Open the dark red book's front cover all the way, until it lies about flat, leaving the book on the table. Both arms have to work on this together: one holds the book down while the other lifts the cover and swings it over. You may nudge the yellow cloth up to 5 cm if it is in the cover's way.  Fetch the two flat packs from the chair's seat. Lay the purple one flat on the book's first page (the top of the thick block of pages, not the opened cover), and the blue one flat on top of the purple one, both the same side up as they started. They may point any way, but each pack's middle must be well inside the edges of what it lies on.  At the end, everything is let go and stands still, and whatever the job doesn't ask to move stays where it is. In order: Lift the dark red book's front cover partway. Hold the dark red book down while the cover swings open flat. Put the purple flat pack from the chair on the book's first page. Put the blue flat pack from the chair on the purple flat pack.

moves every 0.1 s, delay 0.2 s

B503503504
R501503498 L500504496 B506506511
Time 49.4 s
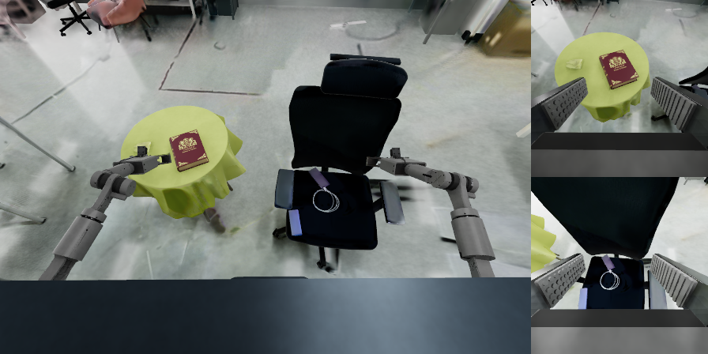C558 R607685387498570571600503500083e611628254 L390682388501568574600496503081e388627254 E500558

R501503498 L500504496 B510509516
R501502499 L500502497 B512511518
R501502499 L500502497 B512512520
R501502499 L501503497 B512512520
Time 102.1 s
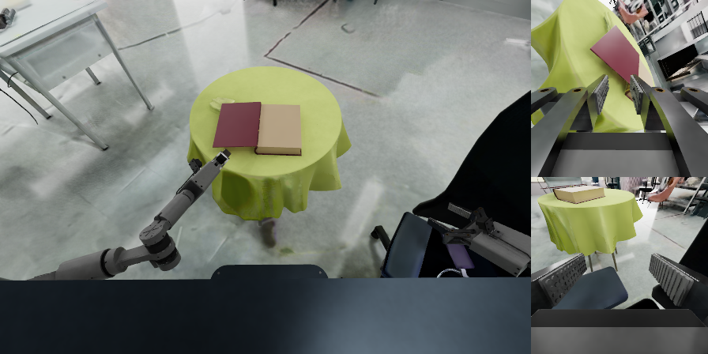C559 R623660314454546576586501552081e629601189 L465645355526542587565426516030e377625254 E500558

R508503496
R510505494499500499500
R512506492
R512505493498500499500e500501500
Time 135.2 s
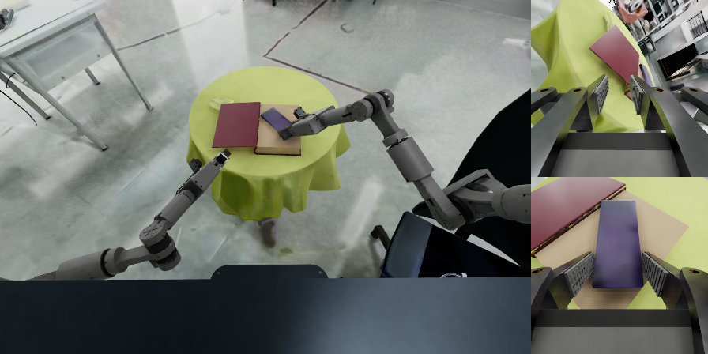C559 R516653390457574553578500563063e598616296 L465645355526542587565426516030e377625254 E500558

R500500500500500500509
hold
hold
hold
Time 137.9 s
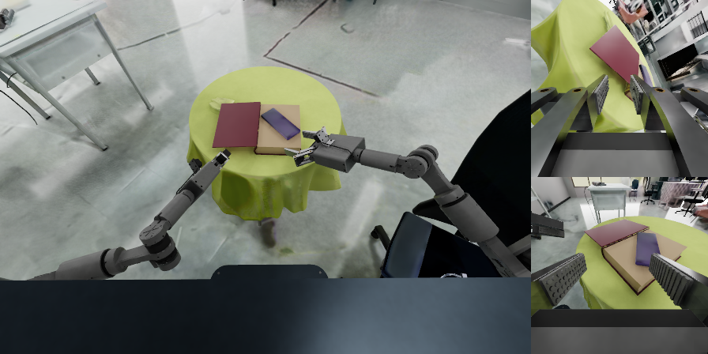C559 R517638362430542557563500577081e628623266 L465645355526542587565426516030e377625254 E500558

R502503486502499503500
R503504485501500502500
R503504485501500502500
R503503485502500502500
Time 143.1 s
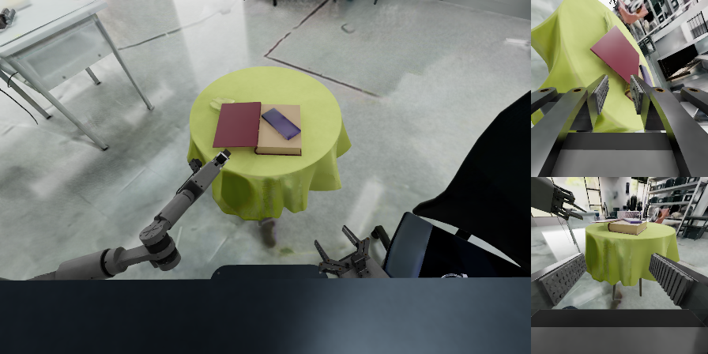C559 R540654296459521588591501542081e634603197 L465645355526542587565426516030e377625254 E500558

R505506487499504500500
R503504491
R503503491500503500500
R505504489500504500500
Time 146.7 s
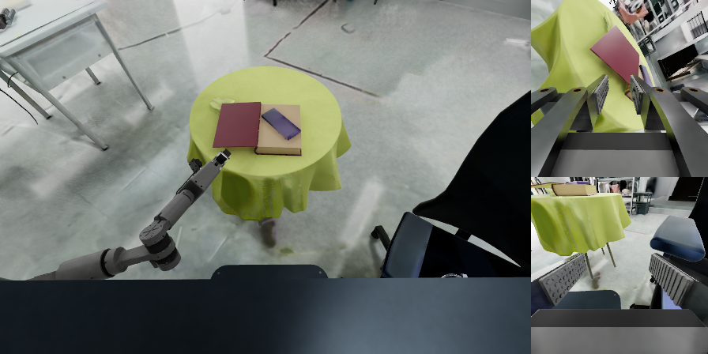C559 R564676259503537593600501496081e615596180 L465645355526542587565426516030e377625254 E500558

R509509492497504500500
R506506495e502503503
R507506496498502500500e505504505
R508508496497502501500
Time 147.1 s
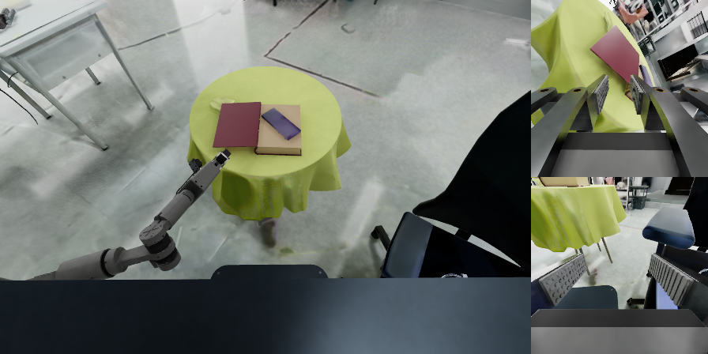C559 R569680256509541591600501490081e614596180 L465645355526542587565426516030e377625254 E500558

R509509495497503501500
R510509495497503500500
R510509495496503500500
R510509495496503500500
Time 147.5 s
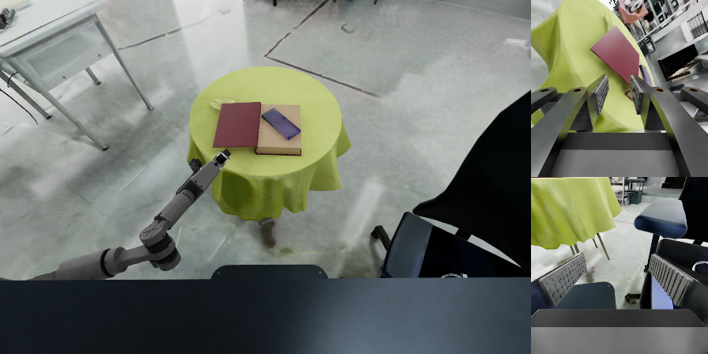C559 R571683255511545589599501487081e616596181 L465645355526542587565426516030e377625254 E500558

R510509496497503501500e506502503
R510509496497503501500e507503504
R506506497
R506506497497501500500
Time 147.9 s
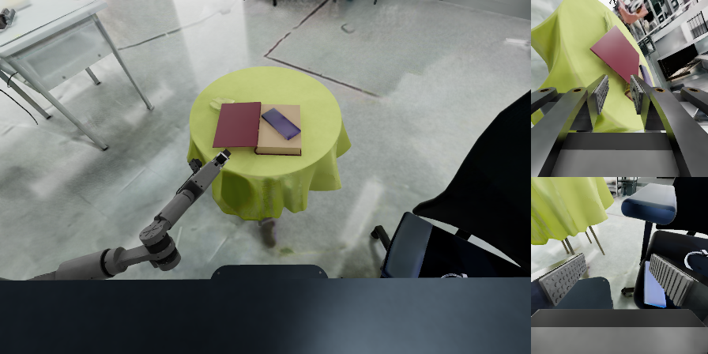C559 R576687252515550585598501482081e616596181 L465645355526542587565426516030e377625254 E500558

R509509498496502501500
R511509497496503501500
R511509497496502500500
R510509497496502501500e508502504
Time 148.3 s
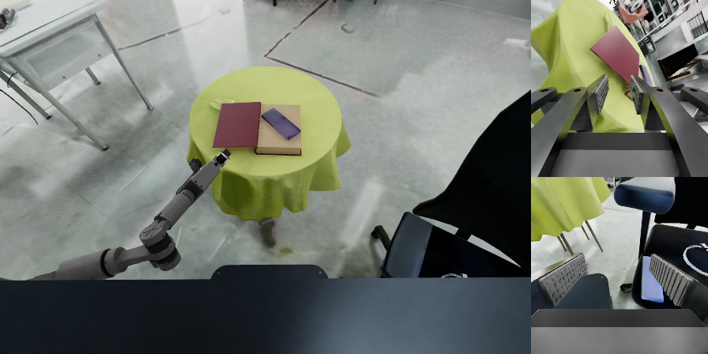C559 R579690251516554582598501480081e618596181 L465645355526542587565426516030e377625254 E500558

R510510497496503501500e508503505
R509510497496502501500
R510509497496502501500
R507506498
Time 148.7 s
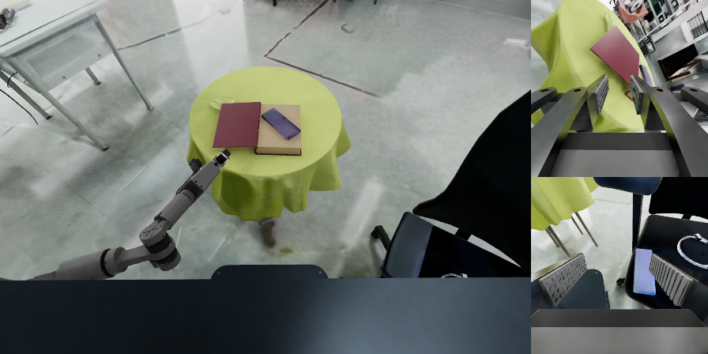C559 R584695250519560578597501475081e621595182 L465645355526542587565426516030e377625254 E500558

R507506498498502500500
R509509498497503501500
R511509497496502501500
R511509497496502501500
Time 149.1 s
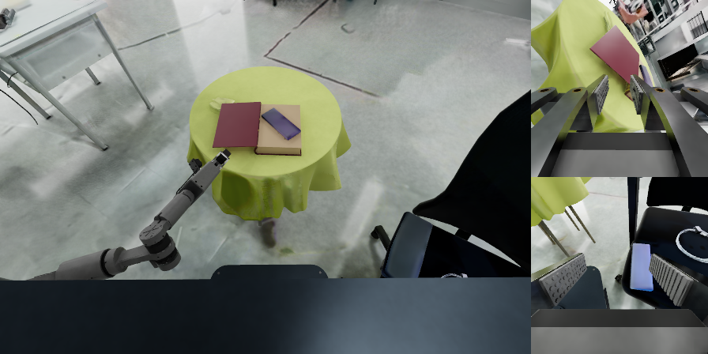C559 R587698249521563575596501473081e622595182 L465645355526542587565426516030e377625254 E500558

R511509497496503501500
R510509498496503501500
R510509497496502501500e508501504
R510509497497502501500e509502505
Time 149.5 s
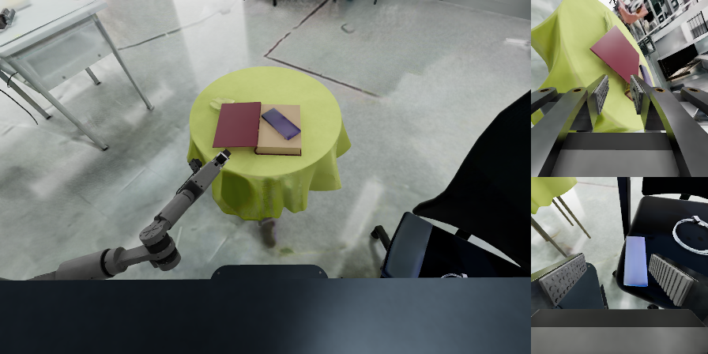C559 R591702248522568570595501469081e624595182 L465645355526542587565426516030e377625254 E500558

R507506499
R506506500498501501500
R506508501497502501500
R506507501
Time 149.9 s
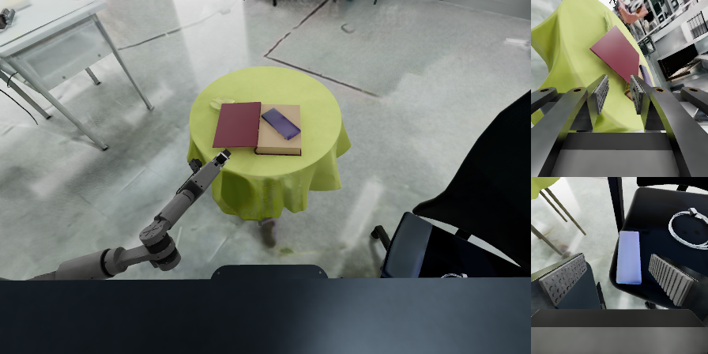C559 R595705246523571566594501466081e626595183 L465645355526542587565426516030e377625254 E500558

R506506501499501501500
R505506501498501501500
R505506500
R504505500499501501500
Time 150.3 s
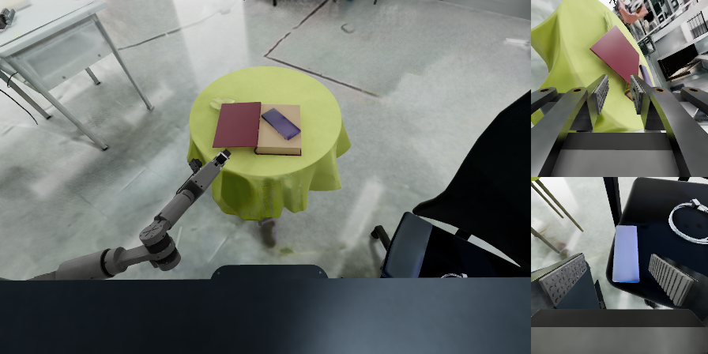C559 R597708246524573564593501464081e627595184 L465645355526542587565426516030e377625254 E500558

R503504501
R503504501
R503504501499500500500
R503504500
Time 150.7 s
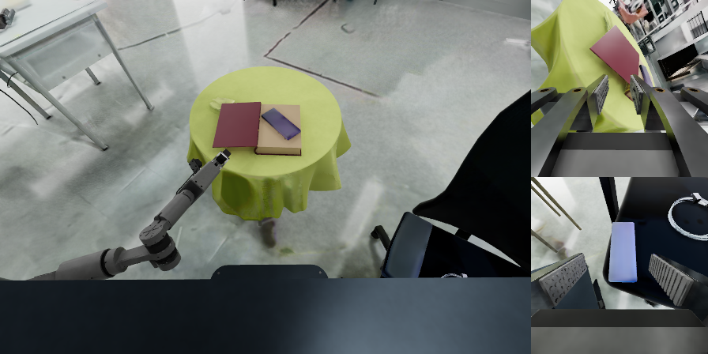C559 R598709246524574563593501464081e628595184 L465645355526542587565426516030e377625254 E500558

R503503500499501500500
R503503500
R503504500499501501500
R503504500
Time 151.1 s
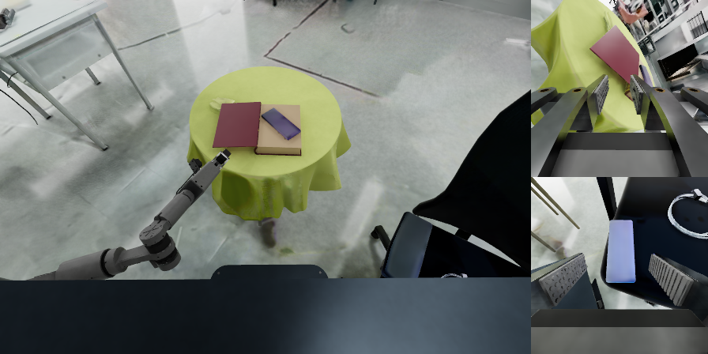C559 R600711246524575561593501463081e628596185 L465645355526542587565426516030e377625254 E500558

R504504500499500500500
R503504501
R503503501499501500500
R502503500
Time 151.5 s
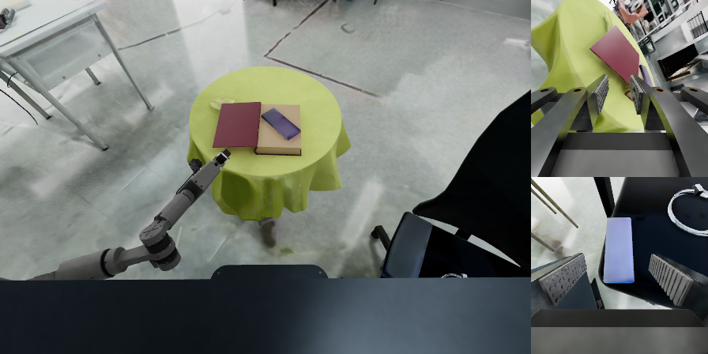C559 R601712247524576560592501462081e629596185 L465645355526542587565426516030e377625254 E500558

R501501500
hold
hold
hold
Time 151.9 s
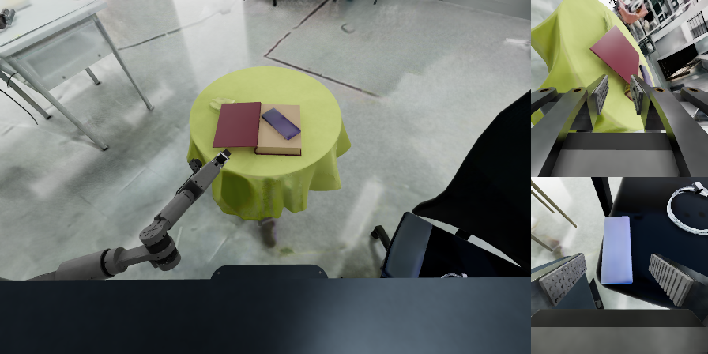C559 R602713247524577559592501461081e629596186 L465645355526542587565426516030e377625254 E500558

R500502502
R501503503
R501503504
R500503504
R500503504
R501503503
R501503503
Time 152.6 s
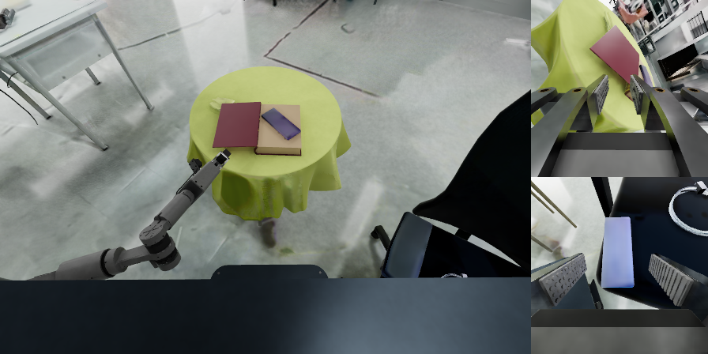C559 R602714248524577560592501461081e629597187 L465645355526542587565426516030e377625254 E500558

R501503503
R501503503
R500503504
R500503504
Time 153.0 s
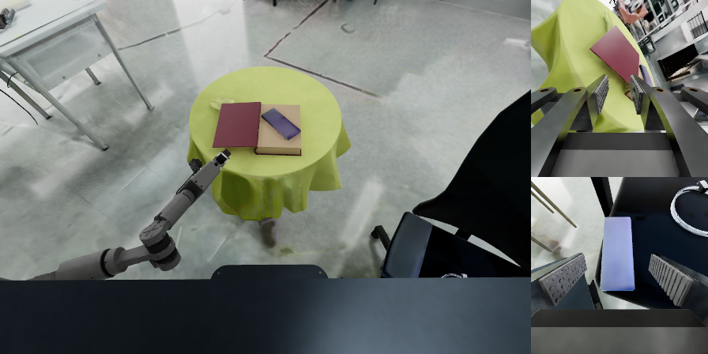C559 R603716250524576560592501461081e629598188 L465645355526542587565426516030e377625254 E500558

R501503503
R501503503
R501503504
R501503504
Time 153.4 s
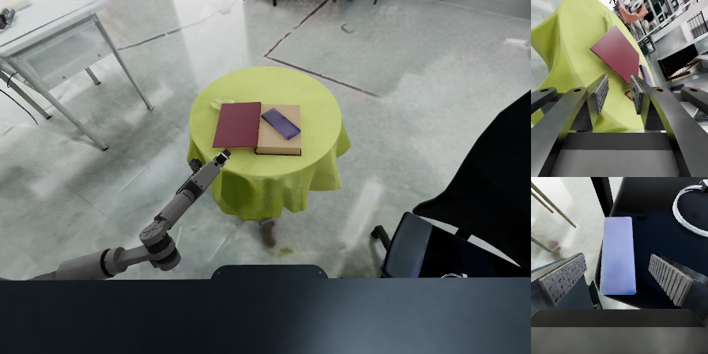C559 R603717251524576560592501461081e629599188 L465645355526542587565426516030e377625254 E500558

R500503503
R500503502
R501504503
R501504503500499500500
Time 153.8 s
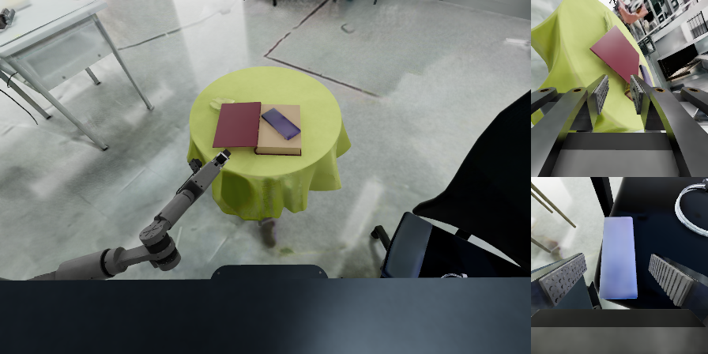C559 R603718252524576560592501462081e629600189 L465645355526542587565426516030e377625254 E500558

R501503503
R501503503
R501504503
R501504503
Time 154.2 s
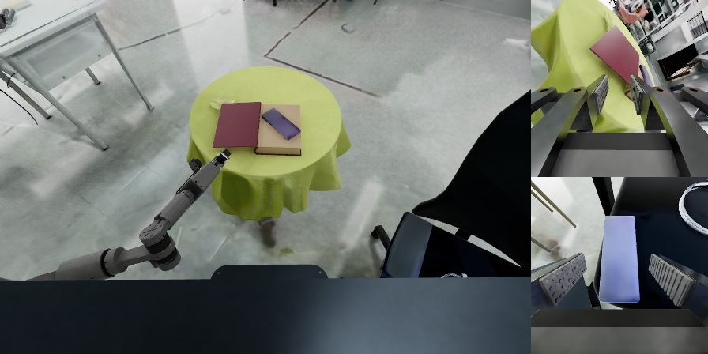C559 R603719253524577560593501462081e629601190 L465645355526542587565426516030e377625254 E500558

R501503502
R501503502
R501504502
R501504503
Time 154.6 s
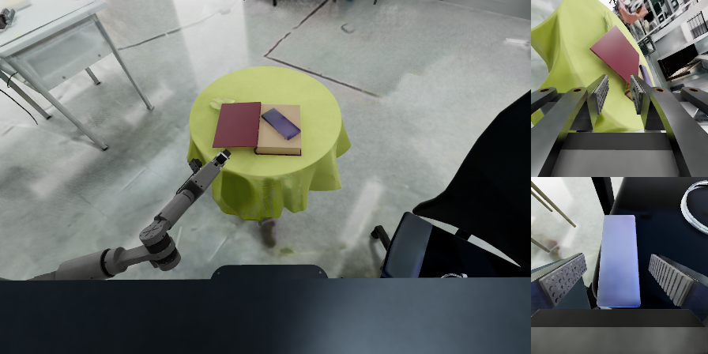C559 R604721254524577560593501462081e629602191 L465645355526542587565426516030e377625254 E500558

R501504503
R501504503
R500504502
R501504503
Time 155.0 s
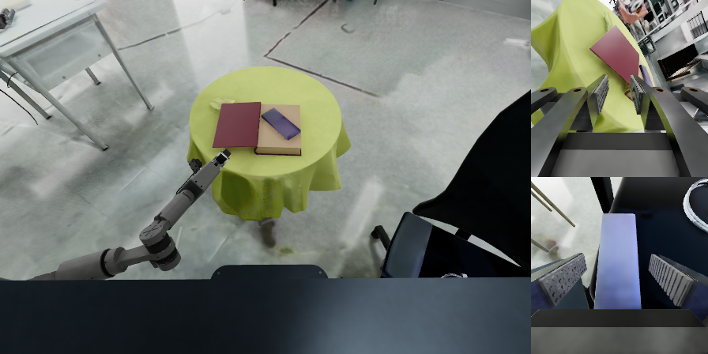C559 R604722255524576560593500463081e629603192 L465645355526542587565426516030e377625254 E500558

R501503503
R501503502
R501503502
R501503503
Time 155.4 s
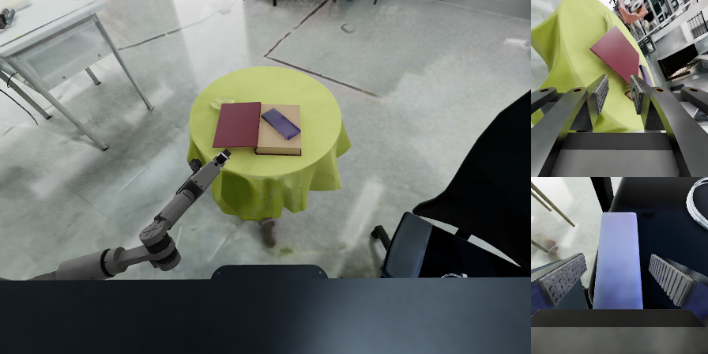C559 R605724256524577560593500463081e628604193 L465645355526542587565426516030e377625254 E500558

R500502503
R500503501
R500504500
R500504500
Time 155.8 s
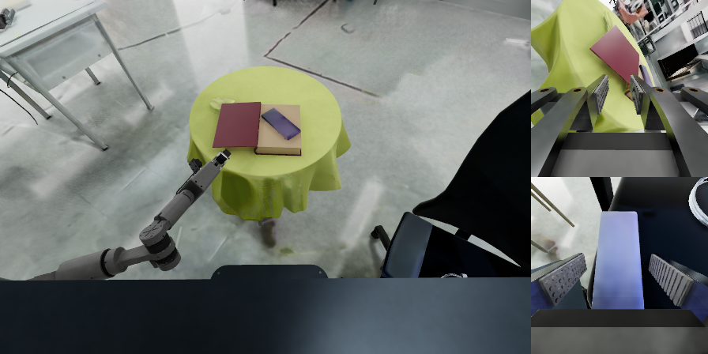C559 R605725257524577560593500462081e628604194 L465645355526542587565426516030e377625254 E500558

R500504501
R500505500
R500500500
R500500500500500500500
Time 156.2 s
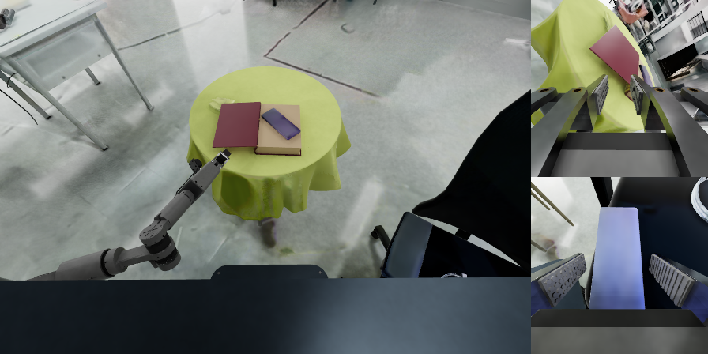C559 R605726257524576560593500463082e628605195 L465645355526542587565426516030e377625254 E500558

R500501499
hold
R500497500
R500494500
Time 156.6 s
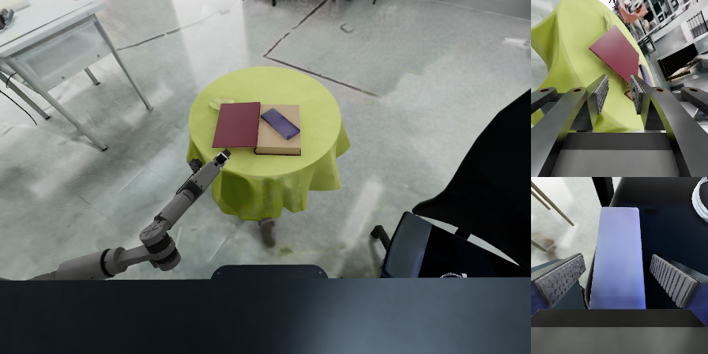C559 R605726257524576560593499464083e628605195 L465645355526542587565426516030e377625254 E500558

R500496500
hold
hold
hold
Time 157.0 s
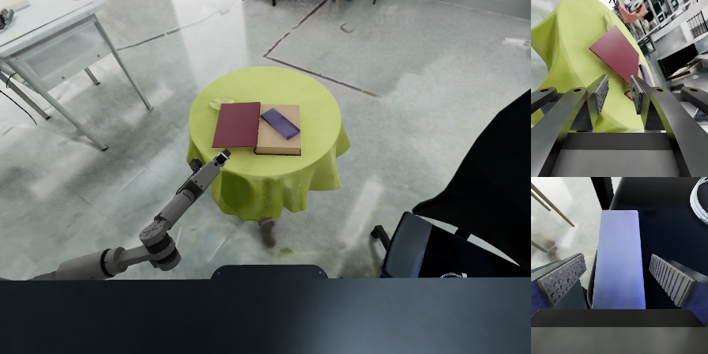C559 R605725257524576560593500463081e628605194 L465645355526542587565426516030e377625254 E500558

R500500500500500500460
R500500500500500500460
R500500500500500500460
R499501501500500500460
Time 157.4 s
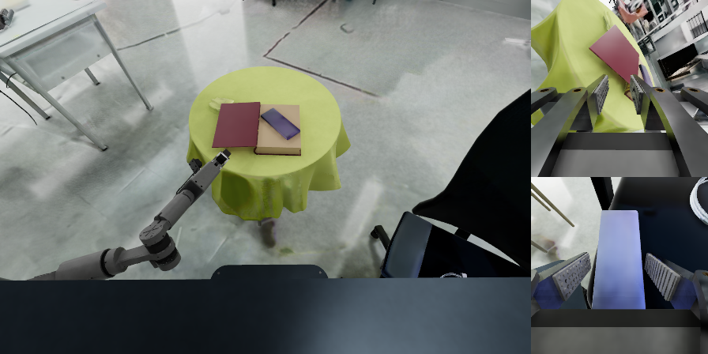C559 R605724257524576560593499463057e628605194 L465645355526542587565426516030e377625254 E500558

R499501500500500500460
R500501500500500500460
hold
hold
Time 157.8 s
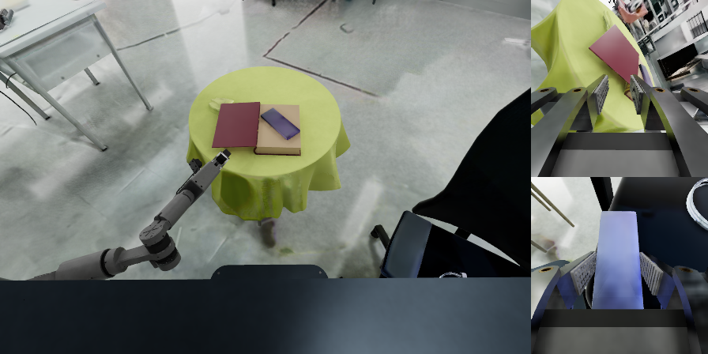C559 R605724257524576560593499464057e629604194 L465645355526542587565426516030e377625254 E500558

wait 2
R498489500500499501490
R496477499501497501490
R488477498504490500490
R480483496506484499490
R482489496505485499490
R486493497504489499490
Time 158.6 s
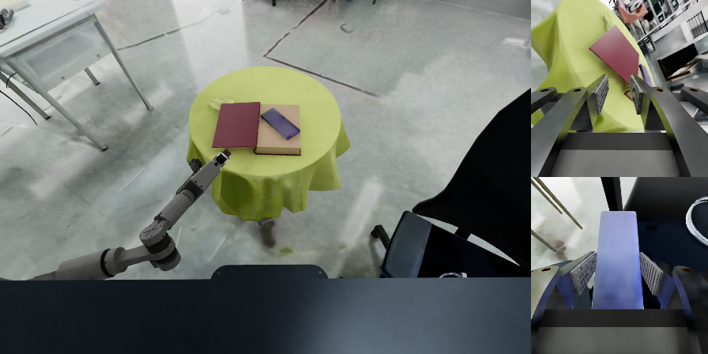C559 R600716256516573567597501476057e633601193 L465645355526542587565426516030e377625254 E500558

R487494498504490499490
R490496499503491499490
R490496499503491500490
R488494498504491500490
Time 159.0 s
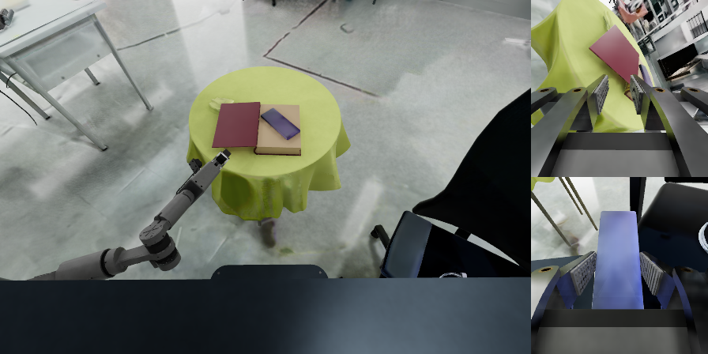C559 R594713255506569572600501491057e636600195 L465645355526542587565426516030e377625254 E500558

R487494498504490500490
R489496499503492500490
R490496499503492500490
R487495498503490501490
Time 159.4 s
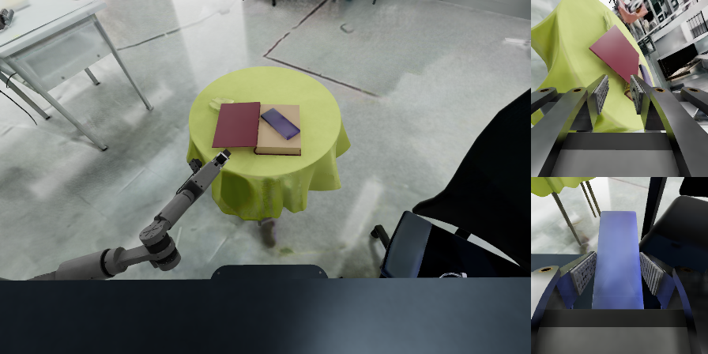C559 R589711254496565576600501504057e639601197 L465645355526542587565426516030e377625254 E500558

R487494499503490501490
R489495499503491500490e505500504
R489496499503492500490
R490496499502493501490
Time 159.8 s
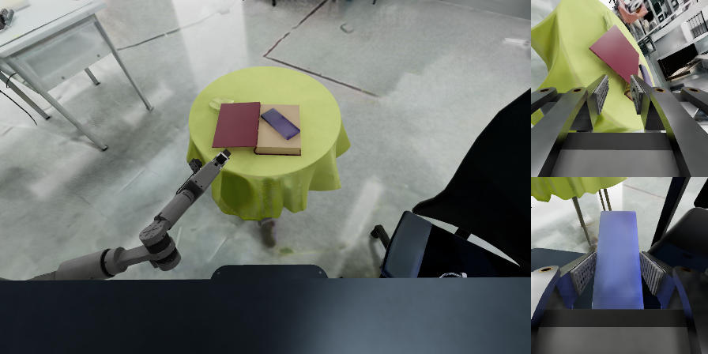C559 R585709254486562577599501517057e641601200 L465645355526542587565426516030e377625254 E500558

R491496500502494501490
R492496499502494500490
R492497499502494500490
R493497500502495501490
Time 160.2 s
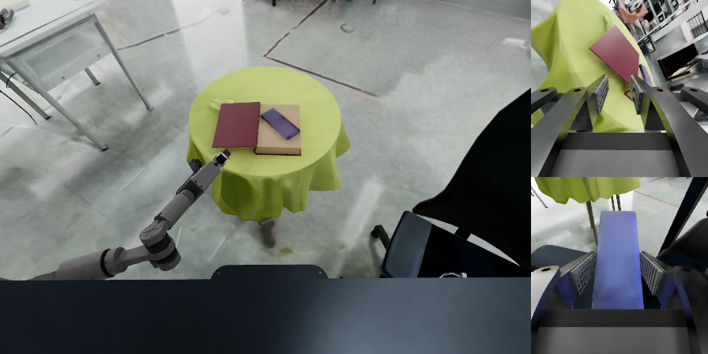C559 R580707253477559578596501528057e643601202 L465645355526542587565426516030e377625254 E500558

R496498501501497501490
R496499500501497500490
R495498500501497500490
R494498500501497501490
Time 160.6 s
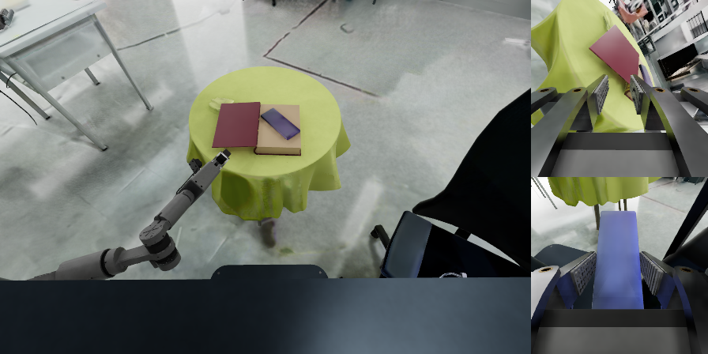C559 R578706253472557577594501533057e644602204 L465645355526542587565426516030e377625254 E500558

R495498500501497501490
R496499500501497500490
R496499500
R495499500501497500490
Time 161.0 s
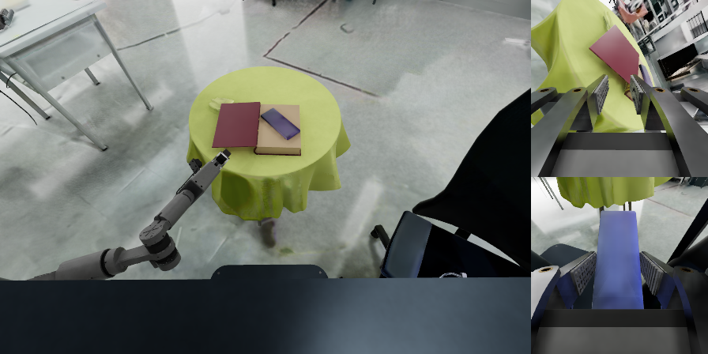C559 R576705253468556577593501537057e645602205 L465645355526542587565426516030e377625254 E500558

R495498500501497501490
R495498501501497501490
R496499500
R496499500501497500490
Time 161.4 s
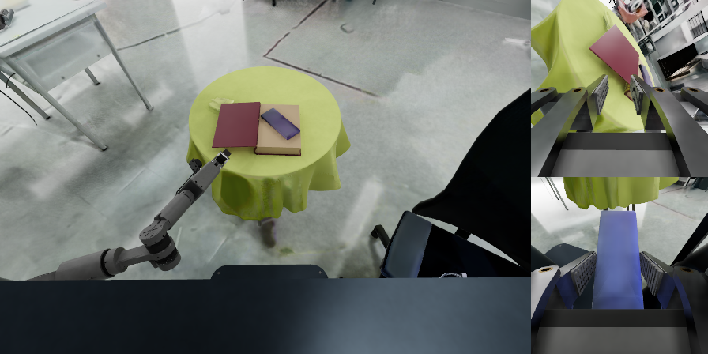C559 R574704253465555576591501541057e645602206 L465645355526542587565426516030e377625254 E500558

R495498500501497500490
R495498501501497500490
R497499500
hold
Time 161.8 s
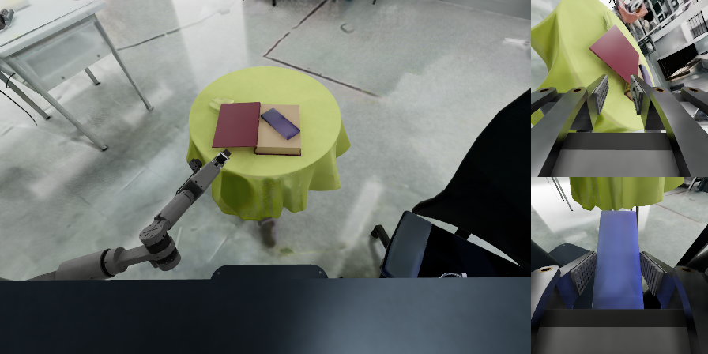C559 R572704253462554575590501545057e646603207 L465645355526542587565426516030e377625254 E500558

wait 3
R494498501501497501490
R488496501501494501490
R487496502502493501490
R487495502502492502490
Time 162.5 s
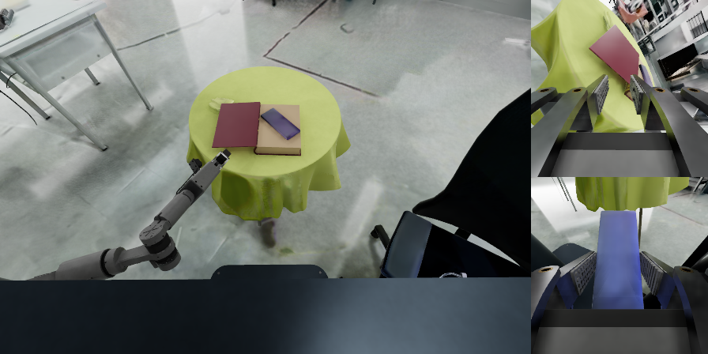C559 R570703253458553574587501549057e647603209 L465645355526542587565426516030e377625254 E500558

R486495501502492501490
R492497501501495500490
R491497502501496501490
R488496503501495501490
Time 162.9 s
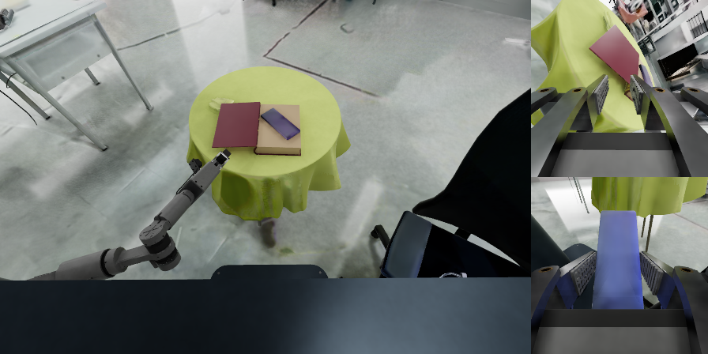C559 R565701253450550571582501557057e649604213 L465645355526542587565426516030e377625254 E500558

R487496503501494501490
R487496504501493501490
R487496503502493501490
R487495504502494501490
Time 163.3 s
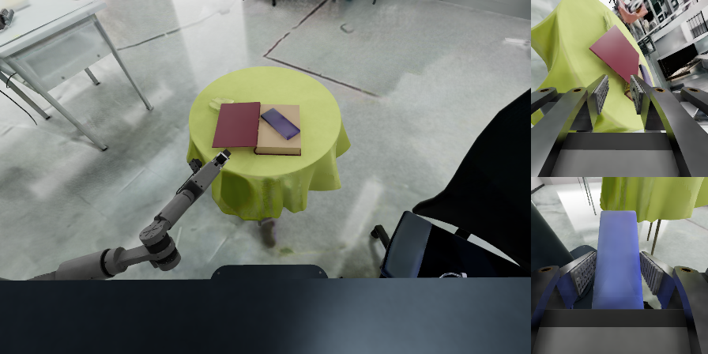C559 R559700254443549566577501564057e651604217 L465645355526542587565426516030e377625254 E500558

R492498502501496501490
R492498503500496501490
R488496504500495501490
R487495504501495501490
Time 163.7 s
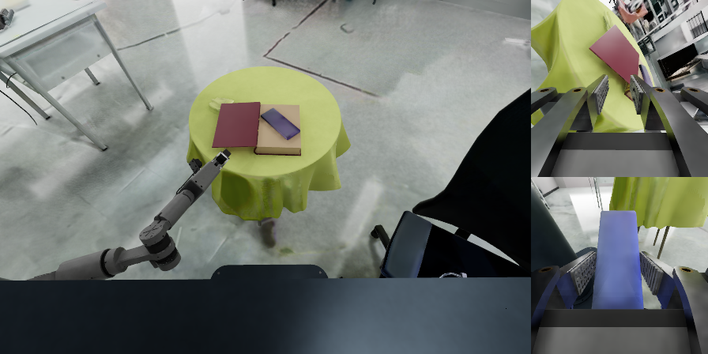C559 R555699255438547563571501570057e652605221 L465645355526542587565426516030e377625254 E500558

R487496504501495501490
R486496505501495501490
R487496505501494501490
R487496504501494501490
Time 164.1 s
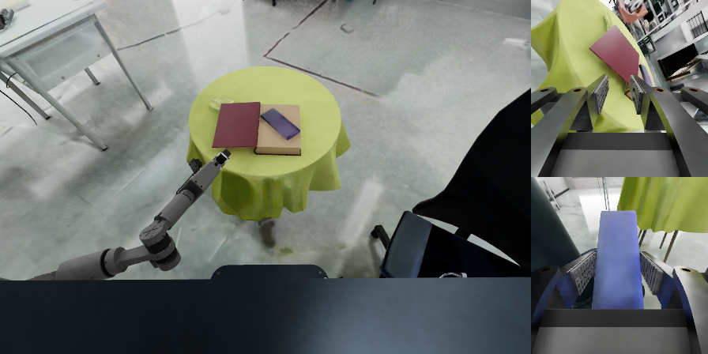C559 R549697256433545558566501575057e653606225 L465645355526542587565426516030e377625254 E500558

R492498503501497500490
R491497504500497500490
R488496504500496501490
R487496505501495501490
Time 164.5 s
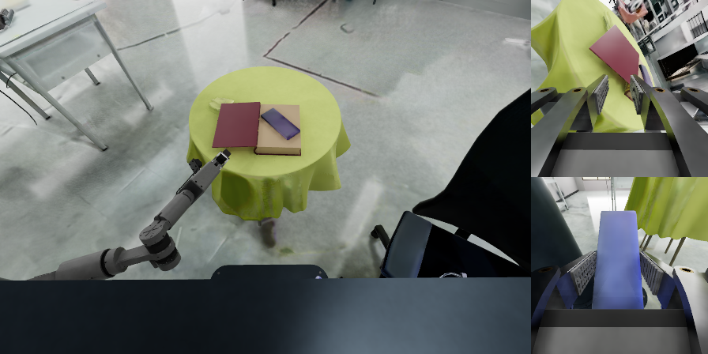C559 R545696257429545554561502579057e653607230 L465645355526542587565426516030e377625254 E500558

R487497505501495501490
R487496505501495501490
R486496505500495500490
R487496505500495500490
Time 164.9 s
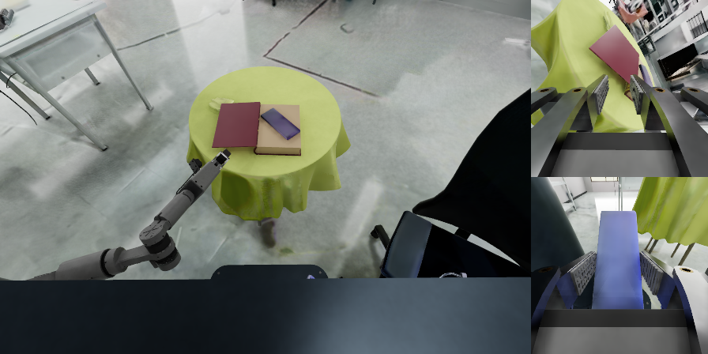C559 R539694259424543549555501584057e653608234 L465645355526542587565426516030e377625254 E500558

R487495505501495501490
R493497504501497501490
R492497504500498501490
R489496504500496500490
